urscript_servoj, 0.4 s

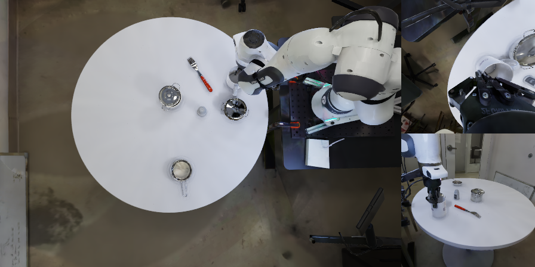R joints 11 16 -29 -153 29 165 -16, 368 -162 88, -1 1 -100, 49 87 0, 6. Camera 548 218 1430, 0 -7 -100, -100 2 0
servoj([0.1918, 0.2773, -0.5018, -2.6691, 0.5111, 2.8810, -0.2794])
rq_move(238)

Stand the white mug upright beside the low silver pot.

servoj([0.1592, 0.2999, -0.4763, -2.6429, 0.5387, 2.8871, -0.3101])
rq_move(255)
